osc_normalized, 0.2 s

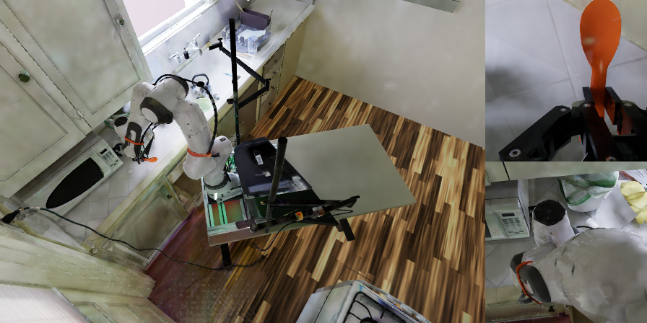R 409 -261 62, 5 -1 -100, 25 97 0, 19. Camera -42 619 1294, -10 -52 -85, -98 19 0

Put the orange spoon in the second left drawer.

[0.002, -0.002, -0.001, 0.000, 0.000, 0.000, 1.00]
